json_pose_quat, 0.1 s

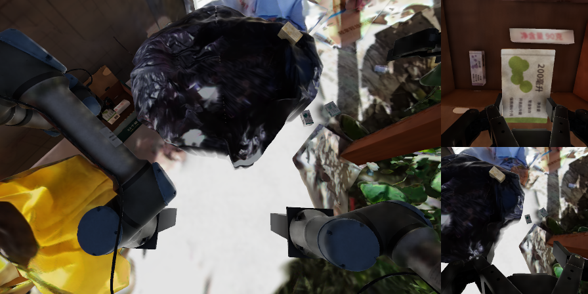R 375 -364 845, 45 -1 -89, -1 -100 0, 88. L 524 653 179, -1 -2 -100, 82 -57 0, 63. Camera 76 -2 1183, 28 3 -96, 5 -100 -2
{"right": {"position": [0.375, -0.364, 0.845], "rotation": [0.002, 0.972, -0.005, 0.233], "gripper": 0.088}, "left": {"position": [0.524, 0.653, 0.179], "rotation": [0.007, 0.887, 0.463, -0.010], "gripper": 0.063}}

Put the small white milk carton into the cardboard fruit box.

{"left": {"position": [0.496, 0.668, 0.081], "rotation": [0.002, 0.893, 0.449, -0.001], "gripper": 0.062}}
